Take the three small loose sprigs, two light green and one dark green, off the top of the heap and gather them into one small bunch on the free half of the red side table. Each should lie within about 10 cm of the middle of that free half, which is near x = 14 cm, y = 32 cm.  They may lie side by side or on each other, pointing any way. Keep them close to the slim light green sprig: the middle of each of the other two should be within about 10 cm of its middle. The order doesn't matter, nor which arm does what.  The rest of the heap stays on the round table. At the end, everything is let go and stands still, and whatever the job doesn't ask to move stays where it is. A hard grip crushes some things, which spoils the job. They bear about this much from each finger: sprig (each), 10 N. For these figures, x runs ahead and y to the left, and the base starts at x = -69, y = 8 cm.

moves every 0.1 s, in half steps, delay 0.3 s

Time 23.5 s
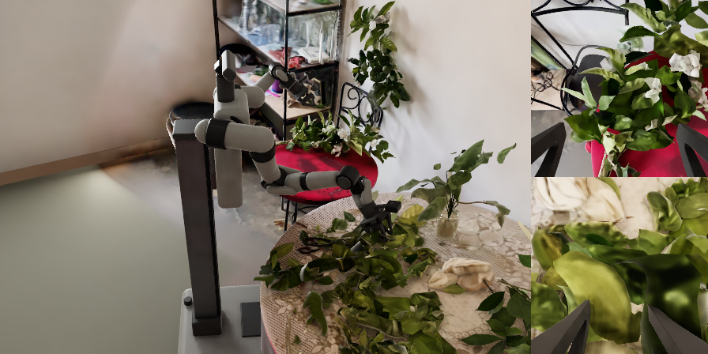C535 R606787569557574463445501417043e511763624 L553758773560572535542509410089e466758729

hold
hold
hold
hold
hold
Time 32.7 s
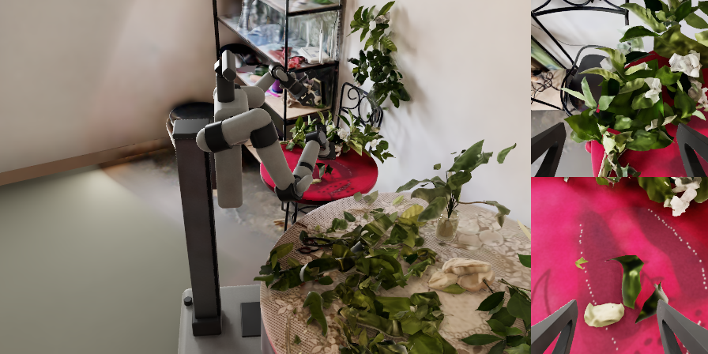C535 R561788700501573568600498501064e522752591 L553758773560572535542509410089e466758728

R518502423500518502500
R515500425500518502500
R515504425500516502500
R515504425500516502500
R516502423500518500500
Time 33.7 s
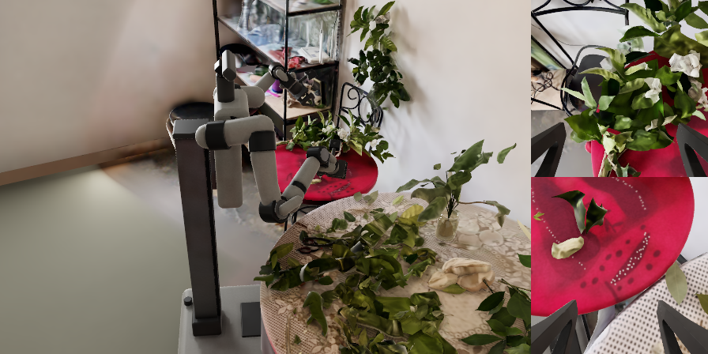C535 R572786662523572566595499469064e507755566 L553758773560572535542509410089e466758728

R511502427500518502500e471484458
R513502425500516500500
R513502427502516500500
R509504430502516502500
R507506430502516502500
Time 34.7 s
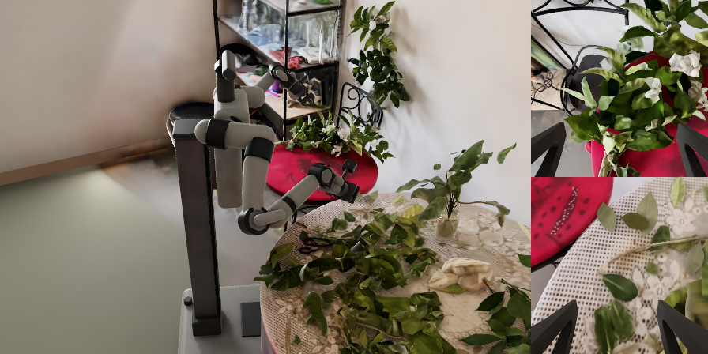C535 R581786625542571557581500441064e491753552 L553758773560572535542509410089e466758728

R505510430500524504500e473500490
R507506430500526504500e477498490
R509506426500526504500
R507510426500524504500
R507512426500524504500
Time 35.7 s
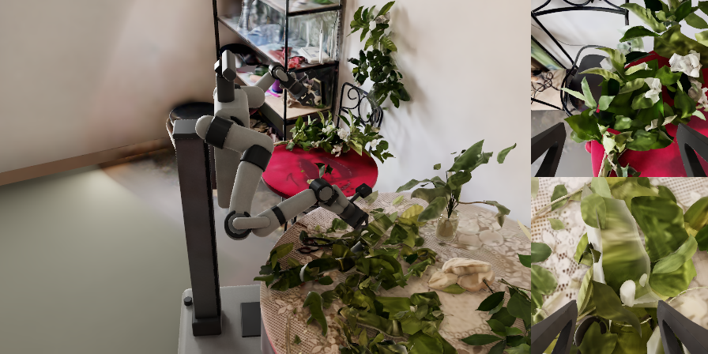C535 R587787589559574534550500413064e481756550 L553758773560572535542509410089e466758728

R507508426500526504500
R507508428500526504500
R509506426500526502500
R509504426500526502500
R511502427500524502500
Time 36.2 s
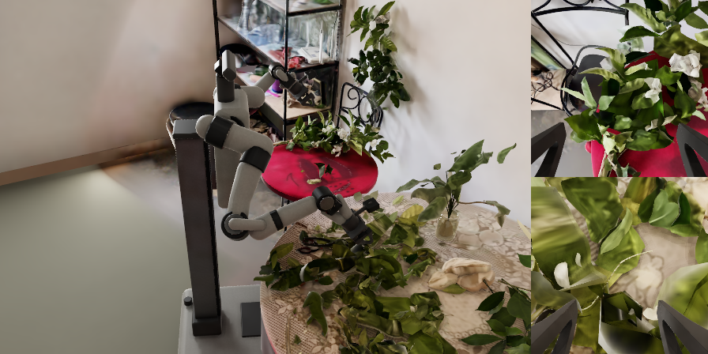C535 R589790569563576518527500404064e480758552 L553758773560572535542509410089e466758728

R513500429502524502500
R511500433500522500500
R510498445500520500500
R509498457500516500500
R506496468500512500500e508494497
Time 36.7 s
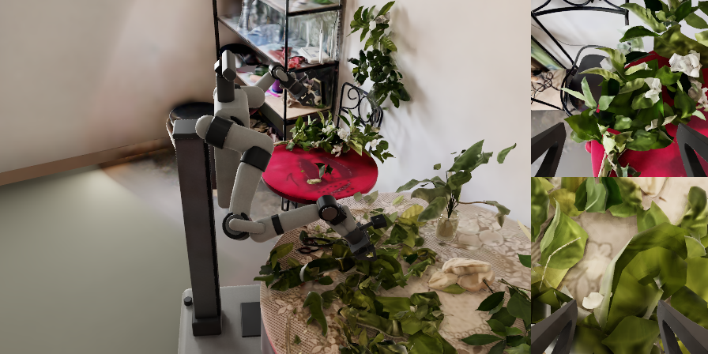C535 R591791552563577505508500400064e482759554 L553758773560572535542509410089e466758728

R506496472500508500500e506492494
R506498476500506500500
R508494476498508498500
R507494480500506498500
R506496478500506500500
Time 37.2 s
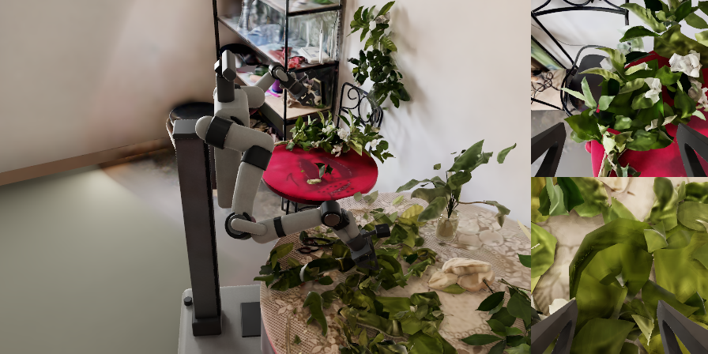C535 R592792545563578500499500400064e483759555 L553758773560572535542509410089e466758728

R503496480500506500500
R505494480498506498500
R503496484
R503498490
R502496494
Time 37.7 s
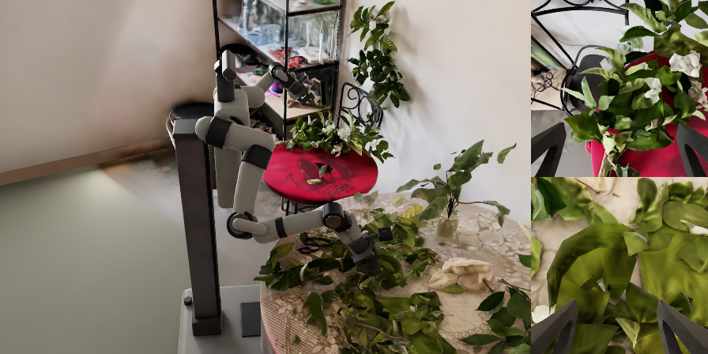C535 R592792541563578497495500400064e484759555 L553758773560572535542509410089e466758728

R502496494
R502494494
R502496494
R502496496
R502496498
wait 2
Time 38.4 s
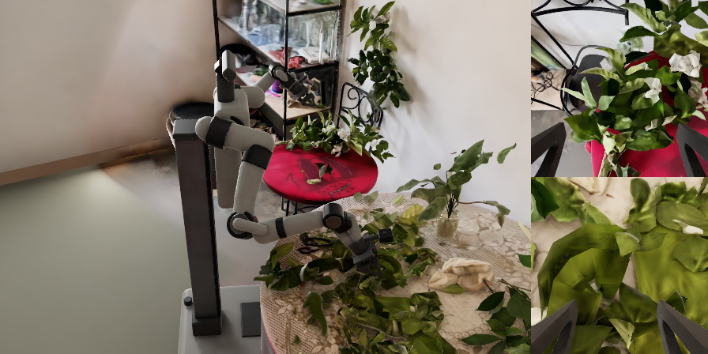C535 R592792540563578496494500400064e485759555 L553758773560572535542509410089e466758728

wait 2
R520522497
R538542495500502500500
R542550501
R530530502
R526520500
R524522504502500498500
R522524506
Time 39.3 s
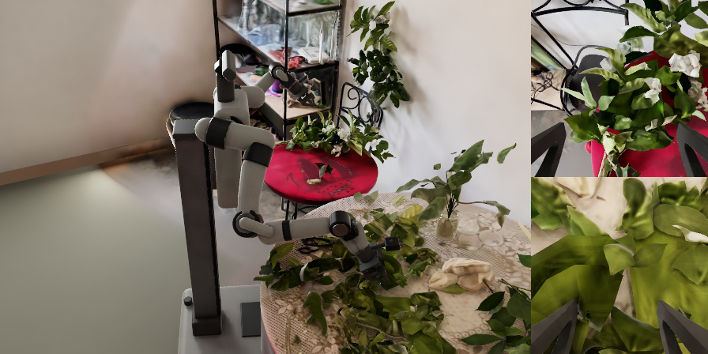C535 R600799537563577493491498400064e490758555 L553758773560572535542509410089e466758728

R518520505
R516514505
R512512505
R512512507
R509510509
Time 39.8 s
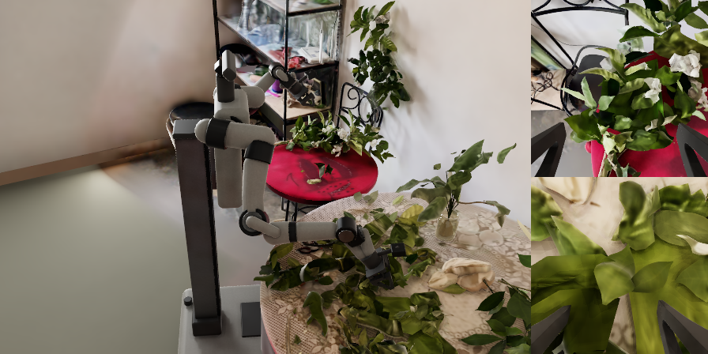C535 R605804536564577493490499400064e494757556 L553758773560572535542509410089e466758728

R509510509
R510510507
R505508508
R503504508502498500486
R501502508502498500486
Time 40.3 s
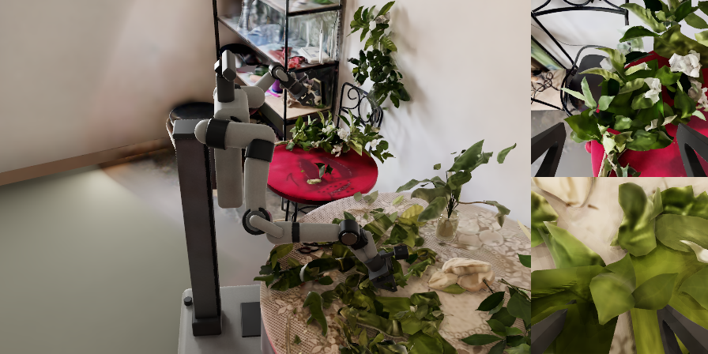C535 R607807536564577493490499400064e496756557 L553758773560572535542509410089e466758728

R499502508502498502492
R499502508
R499502508
R498504506
R498502504500500502490
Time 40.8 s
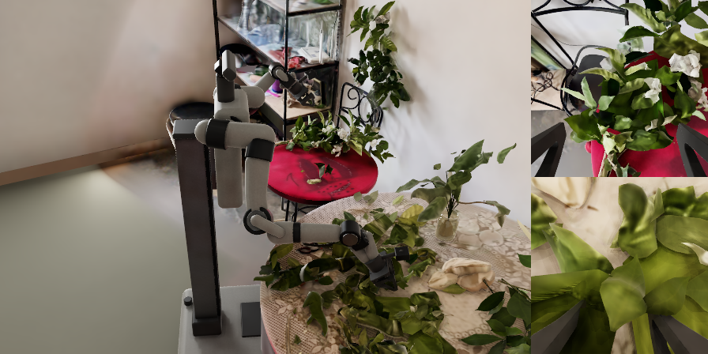C535 R607806537564577494491499400050e497756557 L553758773560572535542509410089e466758728

R498502502500500500490
R498500500500500500494
hold
hold
hold
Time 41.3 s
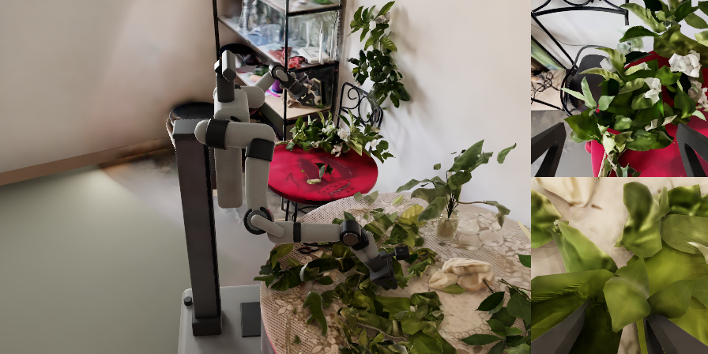C535 R607807537564577494491500400041e497756557 L553758773560572535542509410089e466758728

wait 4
R500458504
R500420506
R499392514
R497388518
R499432518
R504474506
hold
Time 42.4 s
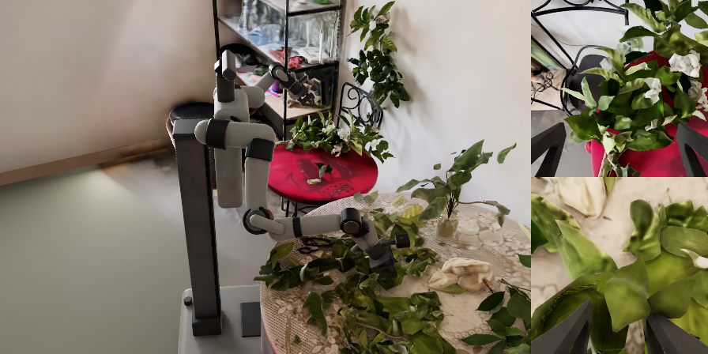C535 R605791541563578495492500400041e497756556 L553758773560572535542509410089e466758728

hold
hold
hold
hold
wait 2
R496498532500490500500
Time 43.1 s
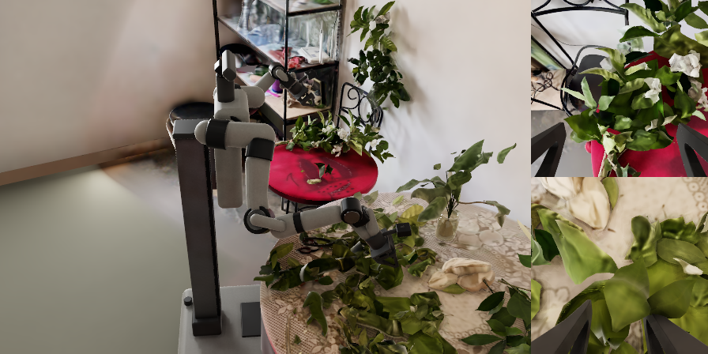C535 R606787542564577494492499400041e497755556 L553758773560572535542509410089e466758728

R494498560500480498500
R490498580502472498500
R488502577502472500500
R491496576500472498500
R492496578500472498500
R490498578502472498500
R490498578502474498500
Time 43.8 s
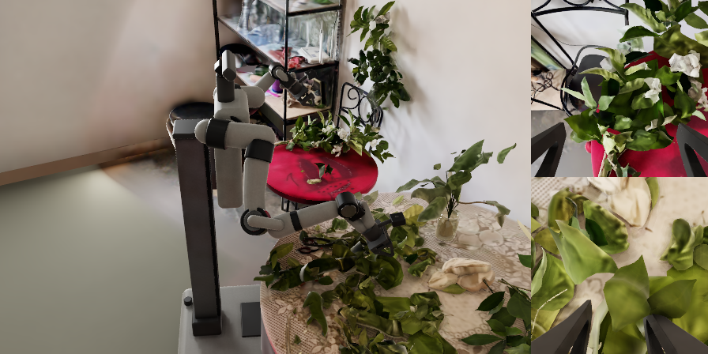C535 R604786558564576507511500401041e495755555 L553758773560572535542509410089e466758728

R491496576500474498500
R490496578500472498500
R491494576500472498500
R493492574500474496500
R495488574500472496500
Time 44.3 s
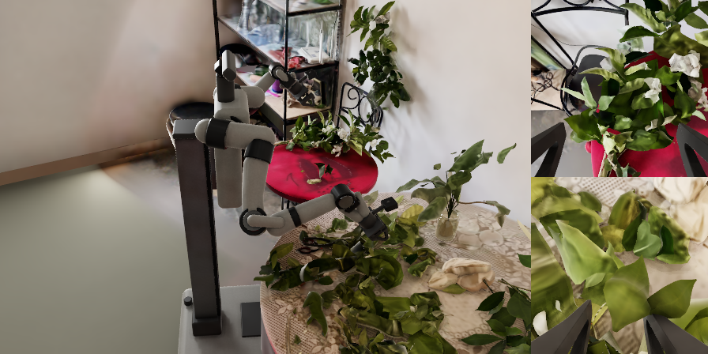C535 R601787579561576524535502406041e494753552 L553758773560572535542509410089e466758728

R495488574500472496500
R495488574500472496500
R495488574500474496500
R493488576500472496500
R493488574500472496500
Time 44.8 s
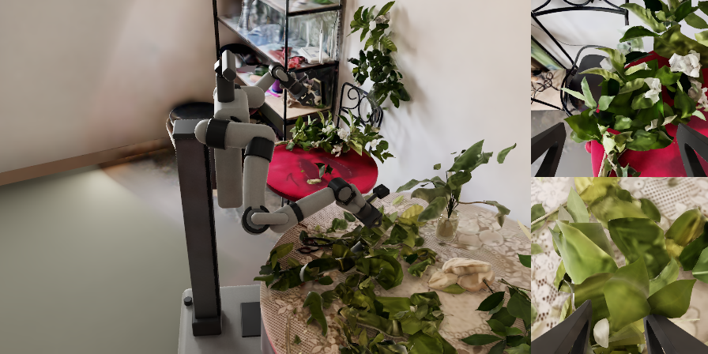C535 R599787598555575538555502417041e497750551 L553758773560572535542509410089e466758728

R493488574500472496500
R493490574500474496500
R493490574500474496500
R493492572500474496500
R493490576502474496500
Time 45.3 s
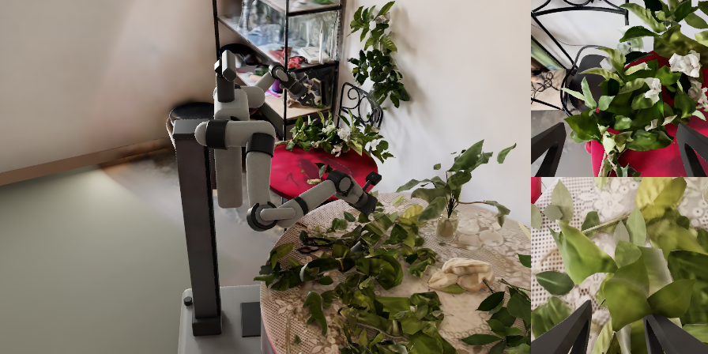C535 R596787614547574548571501430041e501747551 L553758773560572535542509410089e466758728

R491492574502476496500
R491494574500478496500
R489494575498480498500
R490492578500480498500
R491492576500482498500
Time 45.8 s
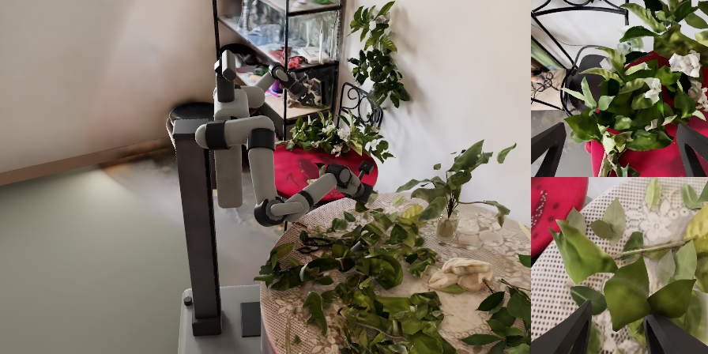C535 R593788634536573557585500447041e508745556 L553758773560572535542509410089e466758728

R489496573498482500500
R484496577498482500500
R487494575500482500500
R487496575500480500500
R487498573498480500500
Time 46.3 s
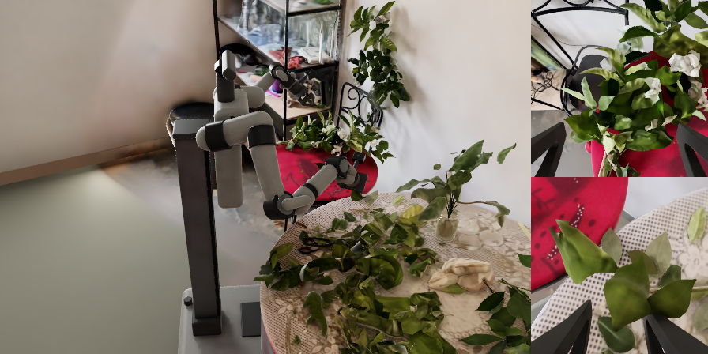C535 R590788651528574561591499459041e515745563 L553758773560572535542509410089e466758728

R484496577498480498500
R484494579500482498500
R482496577500482500500
R482496577500480500500
R482496577500480498500
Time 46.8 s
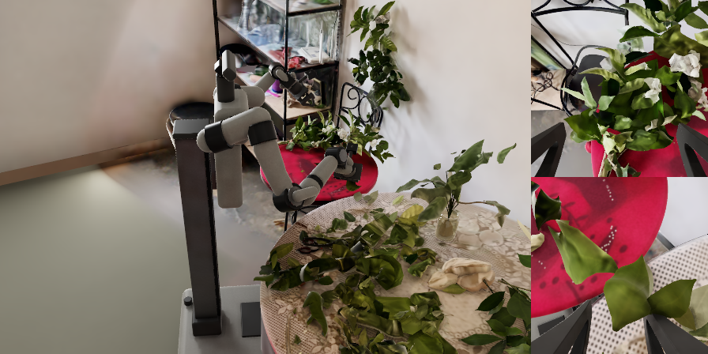C535 R586790668518576563596499473041e522745573 L553758773560572535542509410089e466758728

R484496577500480498500
R482498577500480500500
R482496577500480498500
R480496577500480498500
R478502577500480500500
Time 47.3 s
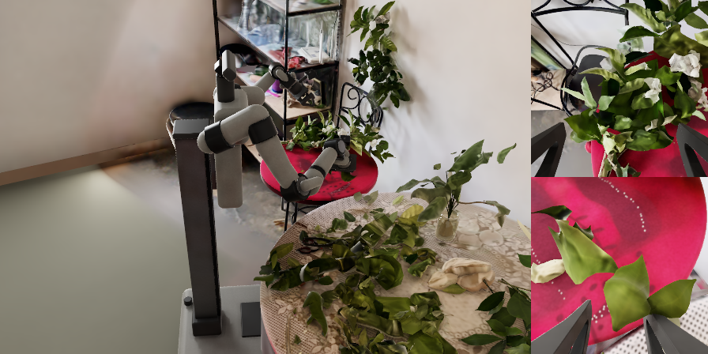C535 R581792688507576564599500490041e528743587 L553758773560572535542509410089e466758728

R480506577498478500500
R481508575498478500500
R483524565500484498500
R486542553500488498500
R483554541500492500500
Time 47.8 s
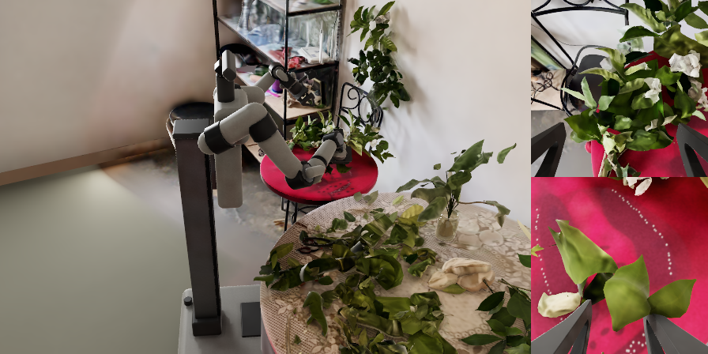C535 R577795705497577563600500505041e531742601 L553758773560572535542509410089e466758728

R484556523500494502500
R491548511
R496542504
R494532504
R496512506
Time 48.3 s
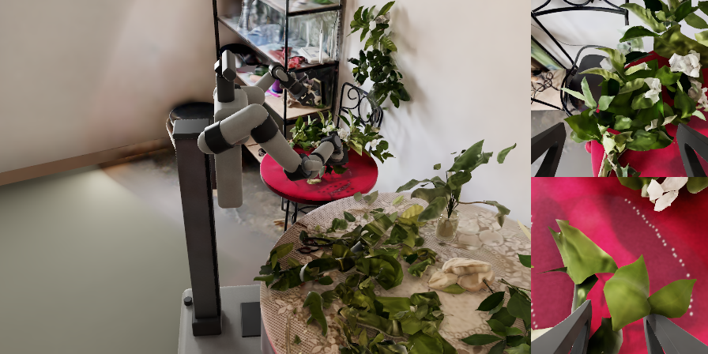C535 R575808712494578563600499510041e530742611 L553758773560572535542509410089e466758728

R498510504
R500514502
R498516502
R498516500
R500512502
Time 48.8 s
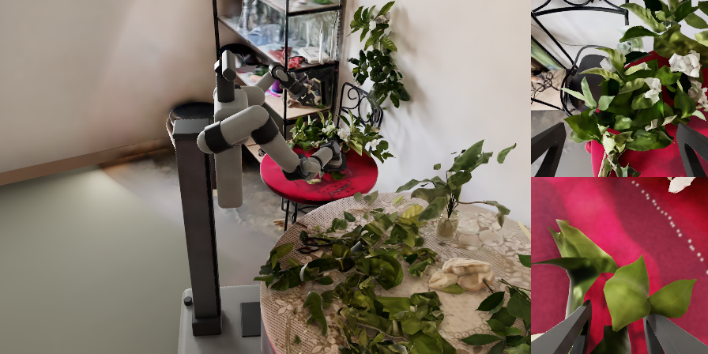C535 R574812712494578563599499511041e529744613 L553758773560572535542509410089e466758728

R502512502
R502510502
R500504502500500500513
R500500502500500500513
R502498500502500500509
